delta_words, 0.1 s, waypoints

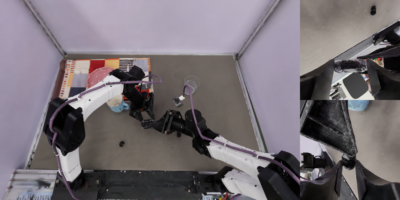R 15 671 216, -83 33 45, 49 81 32, 25. L -15 681 250, 51 82 -25, 84 -54 -2, 61. Camera 801, 0 89 45, 100 0 0

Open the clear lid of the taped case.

R right 4 down 5 near 5 tipaway 17 ccw 10 tipright 1 close 16 L right 4 near 3 tipnear 1 cw 1 tipright 1 close 21
